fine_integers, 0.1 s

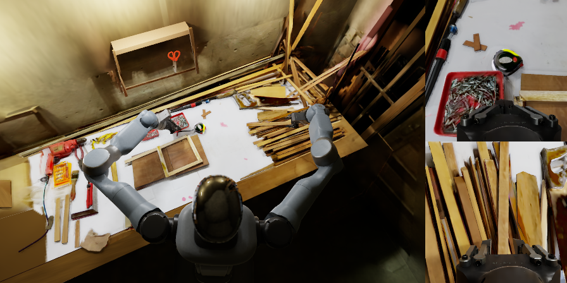R 705 -419 79, 38 25 -89, 90 11 42, 37. L 632 231 88, 34 -43 -84, -87 -48 -11, 2. Camera -126 6 1345, 48 2 -88, 4 -100 0
70505,-41874,7941,18979,22357,6798,3698,63174,23119,8838,24222,-14781,7936,170

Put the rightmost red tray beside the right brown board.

70502,-41881,7932,18990,22356,6800,3564,60533,16025,9181,23918,-15005,7948,0
